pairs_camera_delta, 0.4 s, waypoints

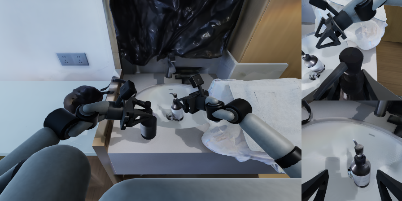R 154 -8 666, -45 -17 88, 85 -36 37, 67. L -8 42 500, 93 9 35, 19 70 -69, 28. Base. Camera 538, 0 -70 -71

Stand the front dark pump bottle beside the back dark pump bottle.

R: position x=+3 y=+6 z=+24 rotation rx=-1.6 ry=+9.3 rz=+0.1 grip=+1 | L: position x=+0 y=+23 z=+4 rotation rx=-0.1 ry=+0.7 rz=+0.2 grip=-28 | base forward=+0 left=+0 turn_left=+0.0
